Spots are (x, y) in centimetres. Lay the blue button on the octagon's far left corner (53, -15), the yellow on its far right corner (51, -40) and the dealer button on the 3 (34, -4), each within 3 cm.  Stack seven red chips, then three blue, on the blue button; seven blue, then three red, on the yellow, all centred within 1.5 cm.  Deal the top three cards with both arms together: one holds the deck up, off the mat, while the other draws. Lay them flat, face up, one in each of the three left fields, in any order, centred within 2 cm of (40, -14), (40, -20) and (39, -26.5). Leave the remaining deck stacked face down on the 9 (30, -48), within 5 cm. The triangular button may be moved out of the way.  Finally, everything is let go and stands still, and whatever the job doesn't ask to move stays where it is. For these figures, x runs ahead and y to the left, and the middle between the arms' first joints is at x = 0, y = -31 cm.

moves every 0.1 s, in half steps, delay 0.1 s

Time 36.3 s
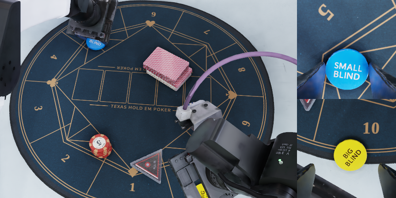C556 R528672316469584545585502553073 L472683415517582554596500471049

R503506497
R503506497
hold
hold
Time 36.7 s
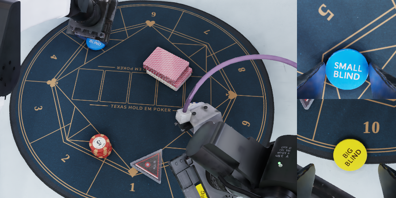C556 R528673316469584545584502554073 L472683415517582554596500471049

hold
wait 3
R502502501
R505506504
R506522502502500501500
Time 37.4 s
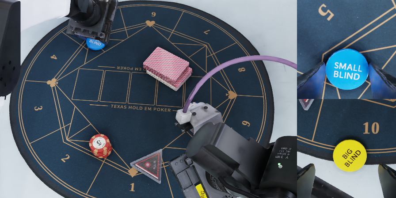C556 R528673316469583546584501554073 L472683415517582554596500471049

R506534505
R503528505
R498526509
R492522509
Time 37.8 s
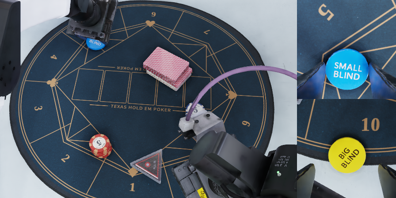C556 R530678315470584546584501554073 L472683415517582554596500471049

R495526509
R499522507
R498518509
R496514507
